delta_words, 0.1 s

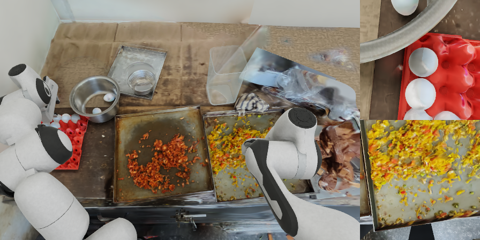R 299 844 316, -1 100 1, 100 1 -4, 78. L -593 1019 622, 8 100 1, 8 0 -100, 60. Camera 1164, -1 88 48, 100 1 0

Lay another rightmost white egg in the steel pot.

L left 2 down 4 away 2 cw 1 tipright 1 close 1
